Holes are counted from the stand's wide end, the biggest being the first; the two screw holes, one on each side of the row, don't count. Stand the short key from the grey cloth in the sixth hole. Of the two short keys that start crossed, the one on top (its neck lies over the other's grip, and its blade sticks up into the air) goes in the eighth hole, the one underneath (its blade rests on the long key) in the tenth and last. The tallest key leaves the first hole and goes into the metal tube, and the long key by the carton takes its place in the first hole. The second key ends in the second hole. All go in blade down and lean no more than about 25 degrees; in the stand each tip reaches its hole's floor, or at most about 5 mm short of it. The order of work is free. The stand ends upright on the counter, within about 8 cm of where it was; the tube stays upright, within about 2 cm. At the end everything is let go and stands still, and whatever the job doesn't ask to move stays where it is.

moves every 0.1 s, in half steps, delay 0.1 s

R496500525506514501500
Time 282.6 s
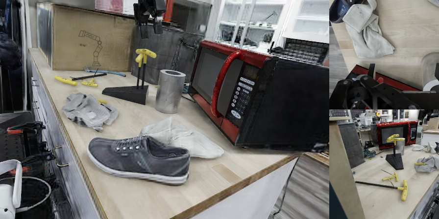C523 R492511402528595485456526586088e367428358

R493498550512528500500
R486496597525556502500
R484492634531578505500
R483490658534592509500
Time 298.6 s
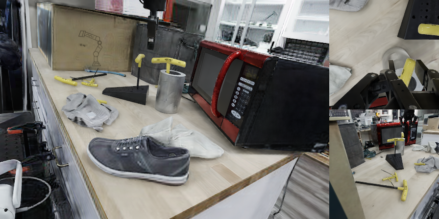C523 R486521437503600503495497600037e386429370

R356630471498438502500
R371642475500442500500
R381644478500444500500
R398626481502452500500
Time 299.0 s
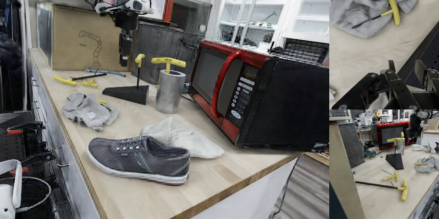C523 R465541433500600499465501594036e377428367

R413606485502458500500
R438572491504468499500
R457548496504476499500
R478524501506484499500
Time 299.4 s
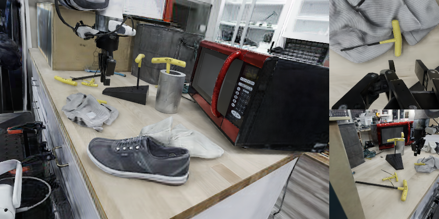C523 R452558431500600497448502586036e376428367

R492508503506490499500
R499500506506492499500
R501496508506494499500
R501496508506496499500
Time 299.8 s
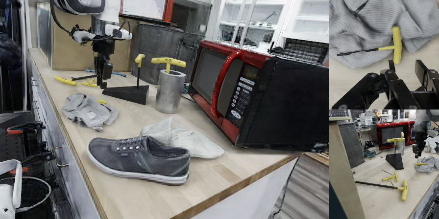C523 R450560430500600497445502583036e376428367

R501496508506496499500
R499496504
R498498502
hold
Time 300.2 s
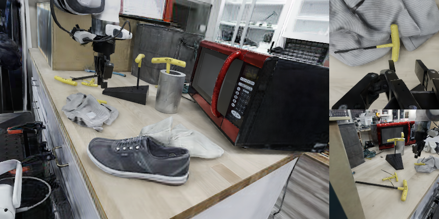C523 R450560431500600499443500583036e376428367

hold
R501498496
R501498496
hold
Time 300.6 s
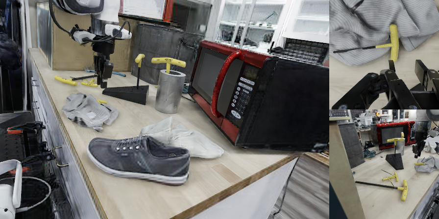C523 R450560431500600500443500582036e375428367

hold
hold
hold
R504526499489498494493
R508548497482498487493
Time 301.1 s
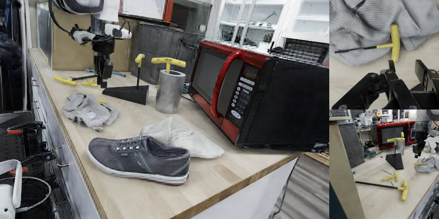C523 R450560431501600500443501582035e375428367

R510550497480500485495
R508558501484502488500
R509558505487502492500
R513554504489502492500
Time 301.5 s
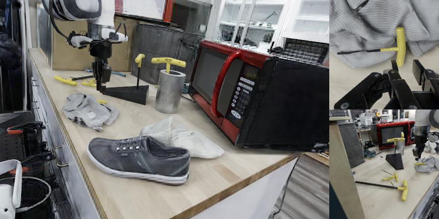C523 R450565430507599491442511580029e377428370

R511548504491502493500
R509542507495504497500
R509536509
R509532509
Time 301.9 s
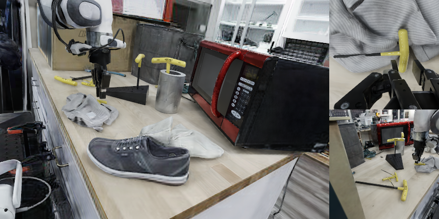C523 R450570429510599488442516580029e382429373

R509532507
R509528507
R509526507
R509522507
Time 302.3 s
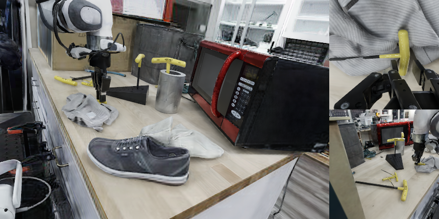C523 R450573429510599488442516580029e385429374

R509520507498502498494
R509518507498502498494
R507516507498502498487
R507514509498502498492
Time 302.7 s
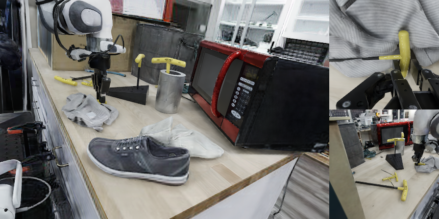C523 R450574429510599488442516580022e386430374

R507514509498504498494
R507512509
R507512509
R507510509
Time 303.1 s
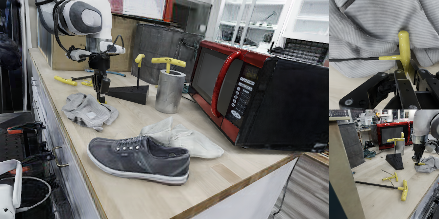C523 R451575429511599487442517580015e387430375

R507510507
R505508505
R502506502
R500504498
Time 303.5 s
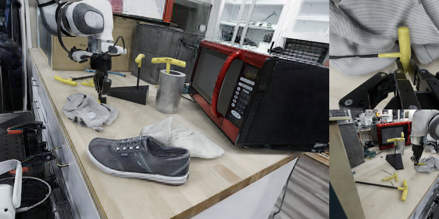C523 R452576430511598487443517581015e388430376

R497502496500500502485
R497500494500500502485
R497500494500500502486
R497500494500500502487
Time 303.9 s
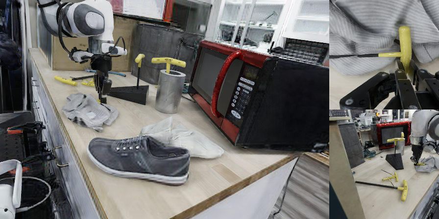C523 R452576431511599487443517581013e389430376

R497500494500500502487
R497500494
R497500494
R497500496
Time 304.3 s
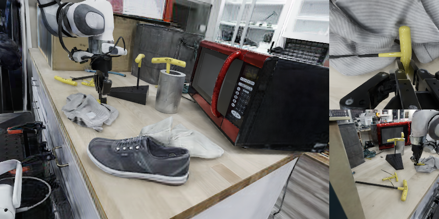C523 R452576431511599487444517581013e389430376

R497500496
R497500496
R497500496
R497500496
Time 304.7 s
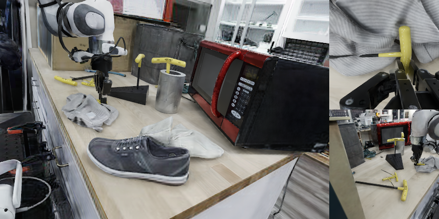C523 R452576431510599487443516581013e389430376

R497500496
R497500496
R497500496
R495500497
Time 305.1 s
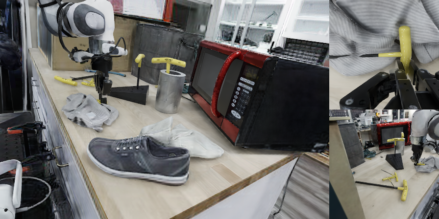C523 R452576430510599487443516581013e389430376

R495500497
R495500497
R495500497
R495500497
R495500497
R495500497
R496472499
R496446499
R497398509483464493490
R503354522469428484490
R508330539454396477490
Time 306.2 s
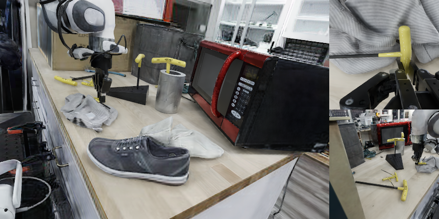C523 R451572429509598484436518575013e385430374

R513324549443376474490
R514332552432370476490
R516340552424368477490
R521348556416372480490
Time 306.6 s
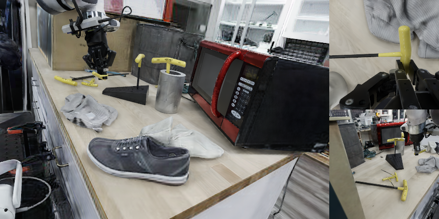C523 R450551434532589469409538516013e373428370

R521352558412374481490
R521362561407378484490
R518370564401382487490
R514388567395388488490
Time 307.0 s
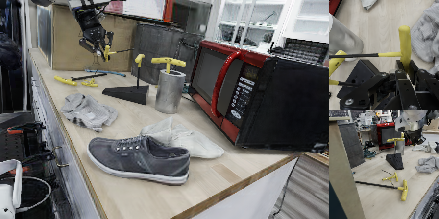C523 R451534441560570462426531440013e369428370

R512404569391392488490
R511426573385400489490
R509448573381404490490
R505476576375412489490
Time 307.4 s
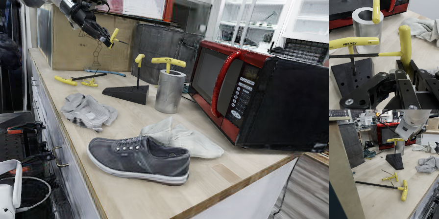C523 R452523447582548469473484405013e368429371

R503494576371416487490
R502510579366424486490
R500520583366430484490
R507534584364438480490
